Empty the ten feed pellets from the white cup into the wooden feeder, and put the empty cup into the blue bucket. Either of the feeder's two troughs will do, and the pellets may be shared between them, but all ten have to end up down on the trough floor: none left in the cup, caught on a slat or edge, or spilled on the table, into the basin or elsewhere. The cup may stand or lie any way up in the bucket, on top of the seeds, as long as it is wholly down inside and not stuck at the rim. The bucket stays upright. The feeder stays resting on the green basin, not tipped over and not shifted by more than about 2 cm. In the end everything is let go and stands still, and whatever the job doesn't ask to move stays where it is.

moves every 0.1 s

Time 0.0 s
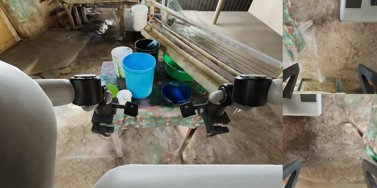C546 R558616318500600499499501600089e613528265 L469617320500600500498500400089e413529267

B504503503
L501501498 B508506508
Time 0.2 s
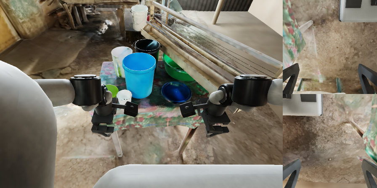C546 R558616318500600499499501600089e613528265 L469617320500600500498500400089e413529267

L501501498 B512508513
B515510513
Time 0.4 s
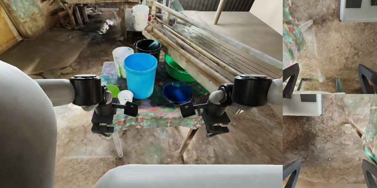C546 R558616318500600499498501600089e613528266 L469617320500600500499500400089e413529267

B516511515
B517511516
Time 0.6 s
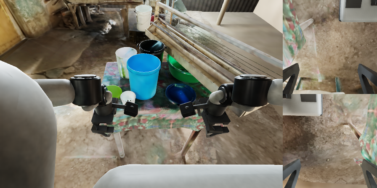C546 R561616321500600499497501600089e617528269 L472617322500600500499500400089e417529269

B517511515
B517511515
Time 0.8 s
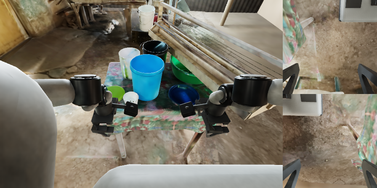C546 R559616319500600499496501600089e615528268 L470616319500600500500500400089e415528266

B517511515
B516511515
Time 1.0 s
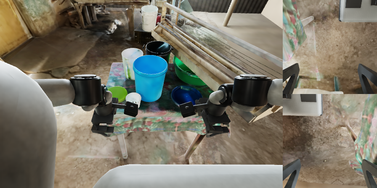C546 R559616319500600499496501600089e615528268 L470616319500600500501500400089e415528266

B516511515
B512508511
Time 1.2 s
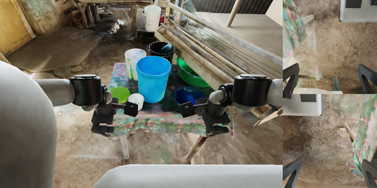C547 R558617320500600499497501600089e614529268 L469618320500600500500500400089e414530267

B508505506
B505503503
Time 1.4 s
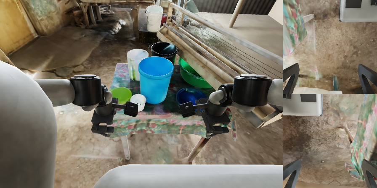C546 R558615318500600499497501600089e614527267 L469616319500600500500500400089e414528266

hold
hold
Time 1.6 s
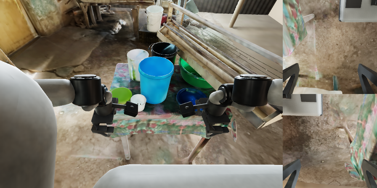C546 R558615318500600499497501600089e614527266 L469616319500600500500500400089e414528266

hold
hold
R488502508501499499460
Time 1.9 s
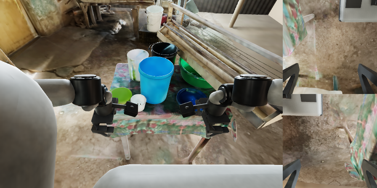C547 R561615317500600499499501600082e616529265 L472616318500600500498500400089e416528266

R475504516501498497460
R475504515501498498465
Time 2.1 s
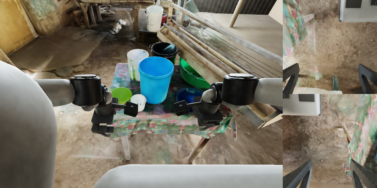C547 R556616320502600500498500600048e614532270 L472616318500600500498500400089e416528266

R474503515501498499486
R475504519501499497500e478508531
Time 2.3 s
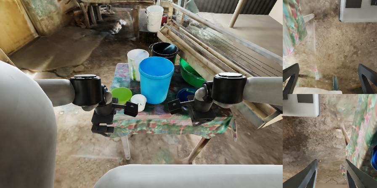C547 R552617323504600500497500600039e611534275 L472616318500600500498500400089e416528266

R468505522501498497500e472509536
R474502515501497498500
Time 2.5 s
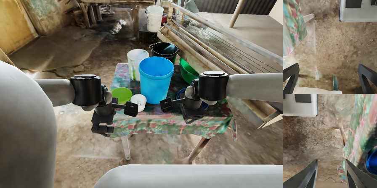C547 R546618327505600501495499600039e606536281 L472616318500600500498500400089e416528266

R475502515502498498500
R475505517501499497500
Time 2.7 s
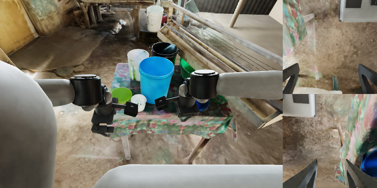C547 R542619330507600502495499600039e602537286 L472616318500600500498500400089e416528266

R467505521501497497500
R475502514501497498500
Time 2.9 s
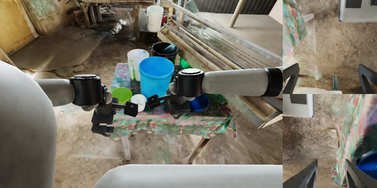C547 R536620333508600503493498600039e596539290 L472616318500600500498500400089e416528266

R476502514501498498500
R475504517501499497500
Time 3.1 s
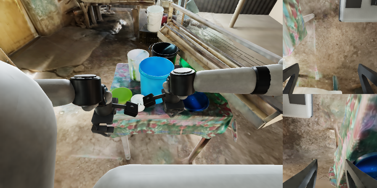C547 R533621336510599503492498600039e591540294 L472616318500600500498500400089e416528266

R468505521502498496500
R474502513501498498500
